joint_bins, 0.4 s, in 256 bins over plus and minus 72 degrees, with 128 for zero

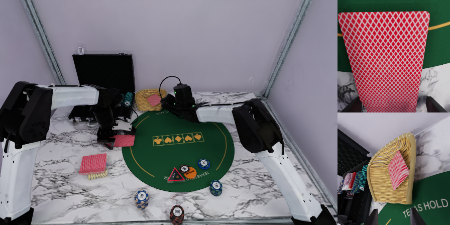R joints 37 146 111 10 3 49, 565 7 78, 77 50 -40, 12 -72 -68, 35. L joints -23 125 94 -58 3 67, 379 234 10, 0 -4 -100, -100 -1 0, 75. Camera -160 -6 637, 76 0 -65, 0 -100 1

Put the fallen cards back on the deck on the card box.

128 128 128 128 128 128 97 126 130 131 127 128 126 206
